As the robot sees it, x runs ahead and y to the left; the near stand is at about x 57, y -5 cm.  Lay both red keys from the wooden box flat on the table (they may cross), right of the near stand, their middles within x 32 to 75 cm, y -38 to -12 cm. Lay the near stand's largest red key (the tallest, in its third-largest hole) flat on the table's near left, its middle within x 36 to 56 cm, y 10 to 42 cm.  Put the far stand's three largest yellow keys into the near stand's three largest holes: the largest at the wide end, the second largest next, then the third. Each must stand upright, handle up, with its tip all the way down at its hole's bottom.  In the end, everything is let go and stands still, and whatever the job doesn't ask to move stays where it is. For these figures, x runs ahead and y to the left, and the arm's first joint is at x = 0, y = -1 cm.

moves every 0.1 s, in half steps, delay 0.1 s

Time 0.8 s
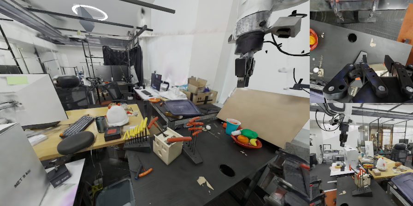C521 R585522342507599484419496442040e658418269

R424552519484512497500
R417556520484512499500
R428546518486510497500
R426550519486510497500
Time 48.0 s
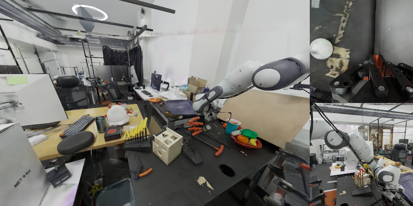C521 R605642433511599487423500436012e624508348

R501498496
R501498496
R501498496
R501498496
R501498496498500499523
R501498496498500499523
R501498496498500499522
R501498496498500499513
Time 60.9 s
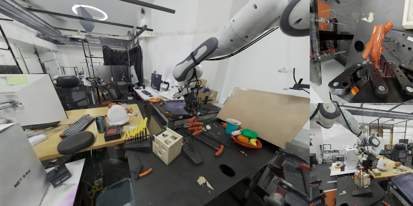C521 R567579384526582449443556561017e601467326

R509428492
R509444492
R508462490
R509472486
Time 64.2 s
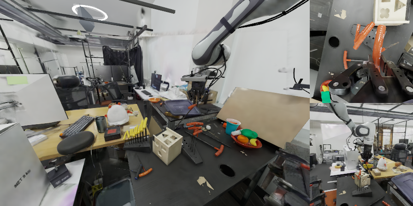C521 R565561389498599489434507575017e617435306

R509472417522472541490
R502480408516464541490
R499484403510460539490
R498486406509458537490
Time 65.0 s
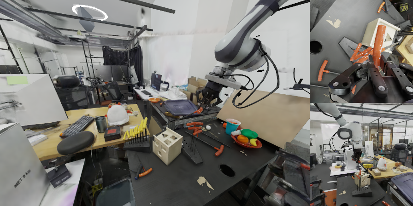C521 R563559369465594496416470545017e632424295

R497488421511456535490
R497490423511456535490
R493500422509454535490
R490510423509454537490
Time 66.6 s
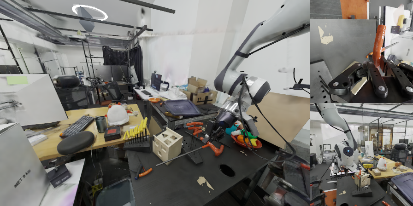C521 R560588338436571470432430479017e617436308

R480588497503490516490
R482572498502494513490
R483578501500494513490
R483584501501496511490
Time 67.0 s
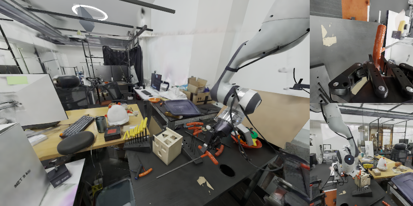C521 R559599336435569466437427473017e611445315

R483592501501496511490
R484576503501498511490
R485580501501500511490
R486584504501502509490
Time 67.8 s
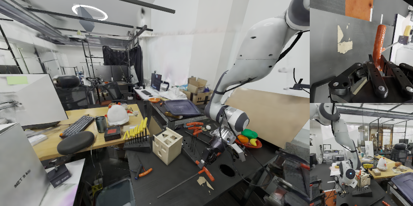C521 R559623334435567463440426470017e602466326

R485556508500504506490
R485548508500506506490
R485536506500506506490
R485528506500506506490
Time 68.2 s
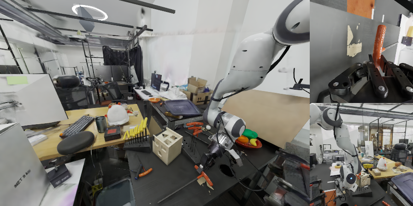C521 R559632334436567463440426470017e600474328

R487522506502506507490
R487520508501506509490
R487518506499506508490
R489518507500506506490
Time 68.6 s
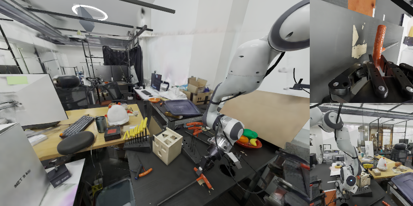C521 R559635334435567463441426469017e599477329

R490520505500506506490
R490518505500506506490
R492514506501506504490
R492510504501506504490
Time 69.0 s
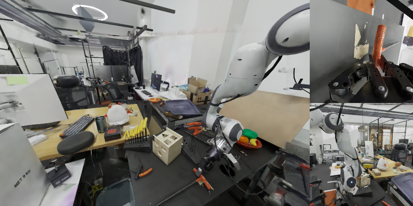C521 R558637335434566463441425470017e599480330

R494508504501506503490
R494506504501506503490
R494506504501506503490
R494506504
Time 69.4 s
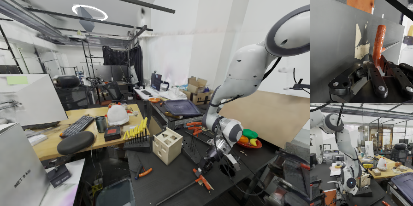C521 R558638335434565463442424471017e599481330

R497504503
R499502504
hold
hold
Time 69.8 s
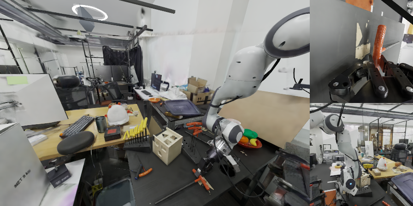C521 R557639335432565465442424472017e600482331

hold
hold
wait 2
R501498498500498500514
R501498498500498500511
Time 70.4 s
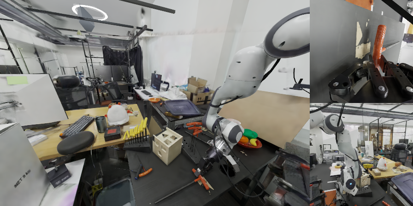C521 R557639335432565465442424472017e600482331

R501498498500498500511
hold
hold
hold
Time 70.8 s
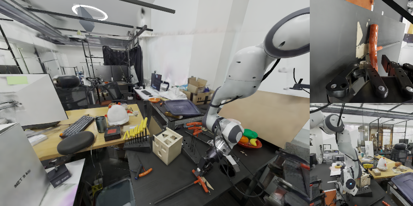C521 R557639335432565465442424471028e600482331

hold
hold
hold
hold
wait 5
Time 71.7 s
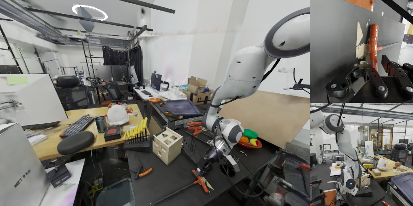C521 R557639335433565464442424471028e600481331

R513484506
R523470512
R534450518
R541432522
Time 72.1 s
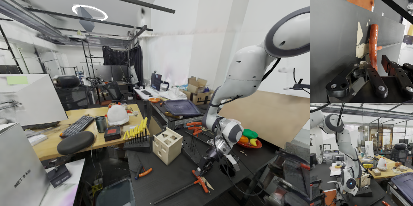C521 R558638336433565464442424469028e600480331

R530406517499506496508
R519390513501510490508
R497380503506514477505
R482378496510516463500
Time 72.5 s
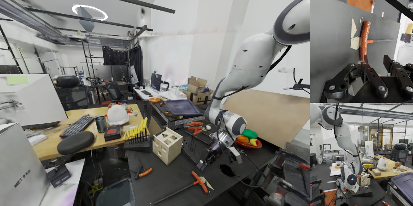C521 R561628340434567466441426469036e603470329

R468386487514518454500
R458392480517520451500
R458402480517522451500
R462410483519522451500
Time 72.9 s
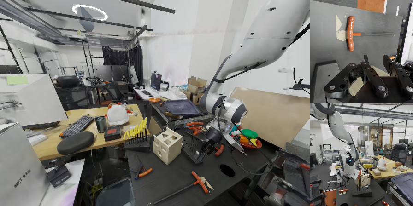C521 R555613340448582476425443468035e602453315

R465416492518524453500
R463422502519524456500
R477444505515520469500
R473448512515520474500
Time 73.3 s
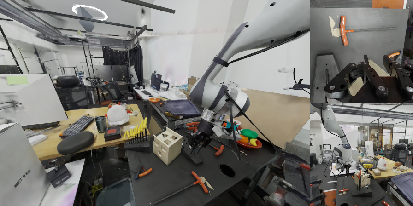C521 R546600339467594488411465470035e601444300

R486466516511518480500
R477462524514520477500
R480468521513518481500
R464462526518520483500
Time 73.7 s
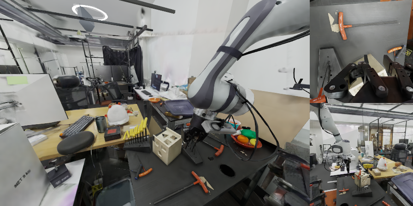C521 R541594340478597497406477474035e600441291

R448458529522522486500
R434456539523522487500
R449472531518518489500
R447482539518516491500
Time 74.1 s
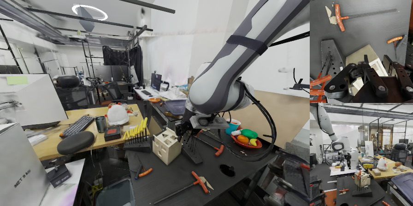C521 R533586343484598508403486479035e598441282

R443488548520518492500
R433486560522518491500
R445494549518516491500
R438494551521514494500
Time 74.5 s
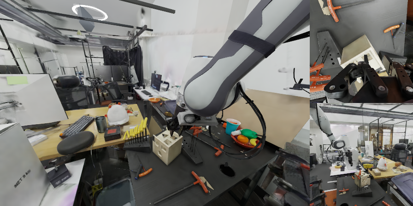C521 R525581348487597518402490485035e595444275

R435496556522514497500
R426492564526516498500
R440496552520512498500
R436498552522512499500
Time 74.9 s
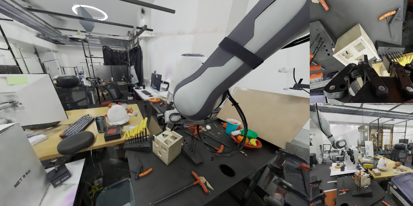C521 R515578354488595529401490490035e590450269

R433496555523512501500
R424492563525514502500
R438496551521512501500
R433498553523512501500
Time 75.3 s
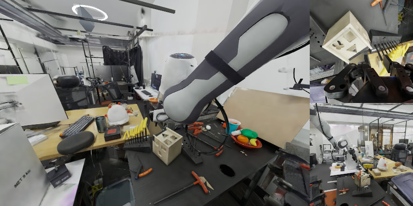C521 R506576360487591538401488494035e585457266

R430498557525512502500
R420496562527512503500
R439502549521510501500
R440518553521510501500
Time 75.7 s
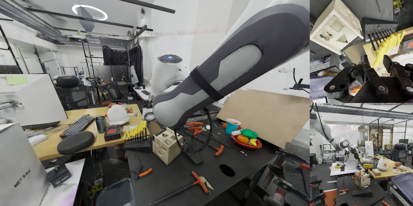C521 R497573367486586548401486497035e580466264

R443530555523510501500
R445534557523510501500
R454534550519508500500
R466540545515508499500
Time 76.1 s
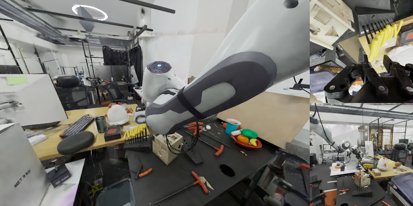C521 R490575373486581557401484500035e576476264

R475540538511506499500
R480538533509506499500
R484534528506504500500
R487530525506504500500
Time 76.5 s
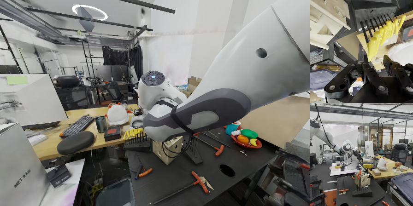C521 R487579377487578561401483501035e574485265

R488528523506504500500
R487526521506502500500
R487526521
R487526519
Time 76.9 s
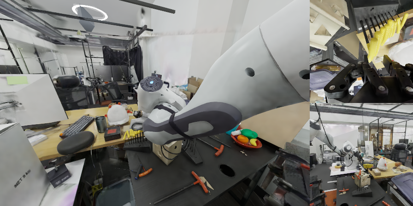C521 R486582379488577563402483502035e573489266

R490520518
R490516516
R492512512
R492510510
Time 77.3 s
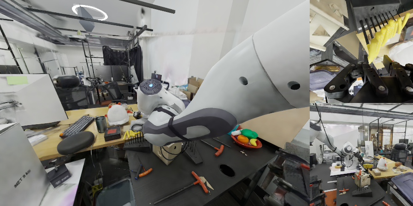C521 R486584380488576564401483502035e573491267

R493510508
R493510508
R495510509
R497508508
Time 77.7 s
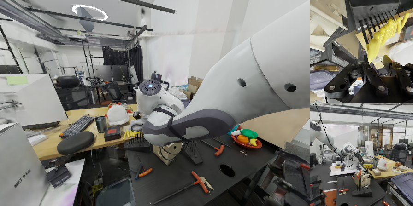C521 R485584380488576564402483502035e573492267

R499506504
hold
hold
R501498496
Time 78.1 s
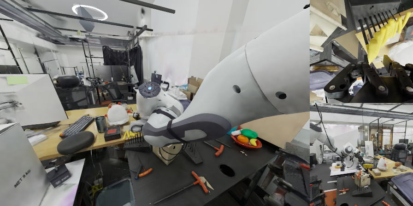C521 R485585381488575565402483502035e573493268

R503496497
R503498499
R503498497
R503498497
